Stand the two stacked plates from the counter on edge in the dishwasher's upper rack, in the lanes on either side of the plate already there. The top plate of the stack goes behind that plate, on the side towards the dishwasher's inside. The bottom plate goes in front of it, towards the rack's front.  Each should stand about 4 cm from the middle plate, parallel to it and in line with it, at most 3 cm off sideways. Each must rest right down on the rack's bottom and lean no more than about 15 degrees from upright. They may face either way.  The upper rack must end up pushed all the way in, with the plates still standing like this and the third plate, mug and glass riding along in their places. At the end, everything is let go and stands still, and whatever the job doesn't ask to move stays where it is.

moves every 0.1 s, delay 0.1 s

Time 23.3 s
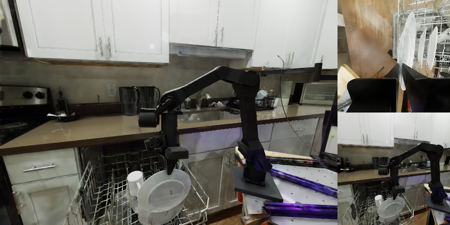C513 R499579351498595470470528591003

R500515502
R500515503
R499516503
R500515503
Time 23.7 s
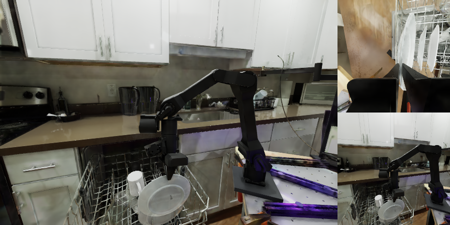C513 R499585352498595470470528591003

R500515503
R500515503
R500516503
R500515502
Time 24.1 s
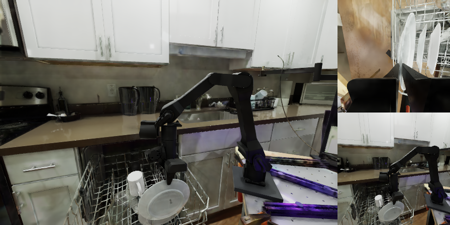C513 R498590353498595470470528591003

R500509501
R500509501
R499512503
R500516503
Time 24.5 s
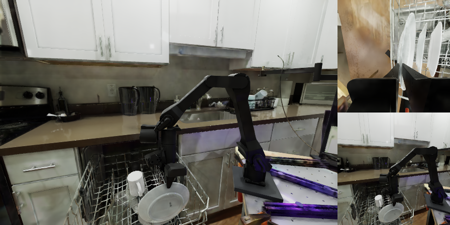C513 R498595354498595470470528591003

R500516503
R499515503
R500515503
R501515503
